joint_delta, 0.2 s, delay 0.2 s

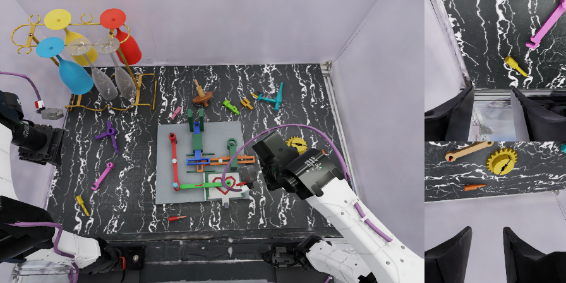R joints 35 77 75 -77 20 -72, 249 -241 218, 34 -19 -92, 92 28 28, 37. L joints 26 104 96 -77 -1 32, 285 470 165, 8 6 -100, -9 -99 -7, 42. Camera 73 -3 839, 37 -2 -93, -2 -100 1

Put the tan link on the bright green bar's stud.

R372514463568437499499 L500500500500500500501
